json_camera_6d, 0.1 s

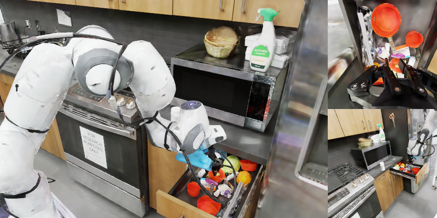R 191 252 1038, 30 78 56, -77 -15 62, 32. Camera 736, 0 -88 -48
{"arm": {"position": [0.191, 0.252, 1.038], "rotation": [-0.570, 0.611, -0.550, -0.766, -0.153, 0.624], "gripper": 0.032}}

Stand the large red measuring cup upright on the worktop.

{"arm": {"position": [0.165, 0.272, 1.017], "rotation": [-0.590, 0.606, -0.533, -0.746, -0.157, 0.647], "gripper": 0.032}}
